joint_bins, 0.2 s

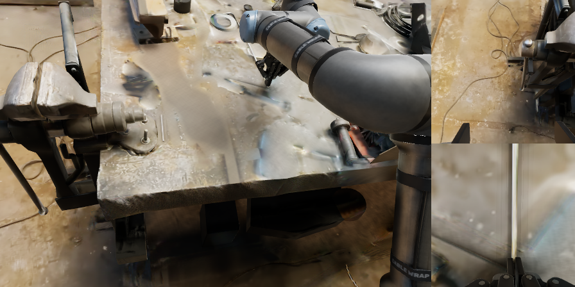R joints -95 -134 -66 -72 90 -2, 739 -513 21, -4 1 -100, -7 -100 -1, 5. L joints -43 -53 -111 -85 70 41, 374 379 375, 48 1 -88, 2 -100 0, 88. Camera 75 -2 712, 52 -29 -80, -30 -94 15

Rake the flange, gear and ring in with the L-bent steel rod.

127 133 119 131 128 127 0 128 128 128 128 128 128 255
